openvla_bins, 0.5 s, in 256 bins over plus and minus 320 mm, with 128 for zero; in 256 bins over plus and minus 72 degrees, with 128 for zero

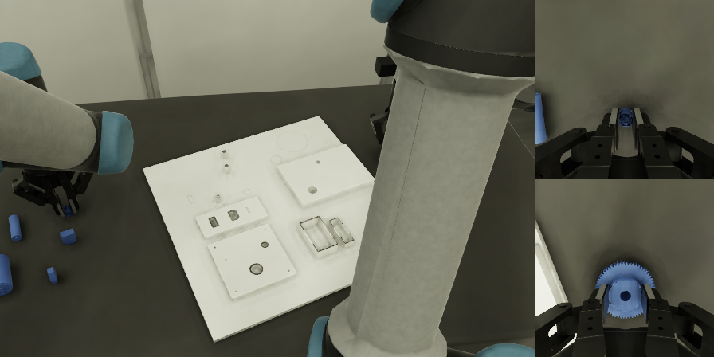R 249 -57 969, -1 69 72, 99 -11 13, 31. L -350 45 884, -1 69 72, 91 -30 30, 12. Camera 700, 1 -69 -72

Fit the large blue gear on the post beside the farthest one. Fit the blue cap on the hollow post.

84 123 115 128 128 128 49 128 128 128 128 128 128 0
